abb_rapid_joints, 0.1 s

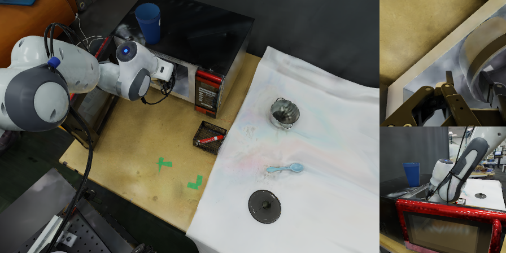R joints 34 62 -15 -88 15 175 43, 740 249 108, 46 3 -89, 42 88 24, 39. Camera 297 -242 955, 35 29 -89, 64 -77 0
MoveAbsJ [34.0,62.2,-14.7,-88.2,15.1,174.7,42.6], vmax, fine, tool0;
g_MoveTo 39.2;

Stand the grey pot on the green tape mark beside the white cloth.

MoveAbsJ [32.9,64.7,-14.2,-84.2,15.3,172.8,42.8], vmax, fine, tool0;
g_MoveTo 40.2;
